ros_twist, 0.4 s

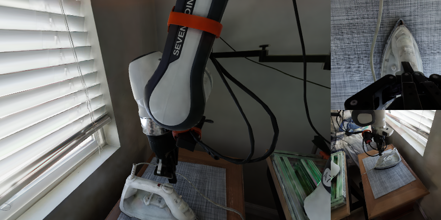R 379 -11 152, -14 1 -99, 4 100 0, 0. Camera 263 318 516, 32 -86 -39, -94 -32 -6

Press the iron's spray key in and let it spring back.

twist: {linear: {x: 0.000, y: -0.001, z: 0.000}, angular: {x: 0.00, y: 0.00, z: 0.00}}
gripper: {position: 0.000}
